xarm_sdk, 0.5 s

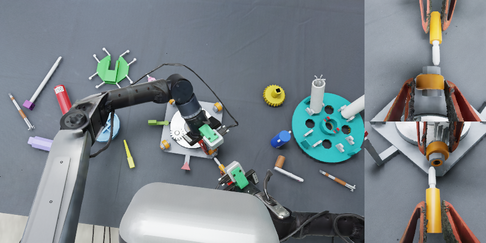R 283 -96 38, 57 51 -64, 66 -75 -2, 13. L 353 -43 40, -52 -47 -71, -67 74 1, 27. Camera 159 23 1027, 26 3 -96, 10 -99 0
right.set_servo_cartesian([282.8, -96.3, 38.4, -178.4, -50.2, 40.0])
right.set_gripper_position(135)
left.set_servo_cartesian([353.2, -42.9, 40.1, 179.5, -44.4, -137.6])
left.set_gripper_position(277)

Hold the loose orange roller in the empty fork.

right.set_servo_cartesian([289.2, -96.9, 38.3, -179.1, -50.1, 40.9])
right.set_gripper_position(0)
left.set_gripper_position(142)
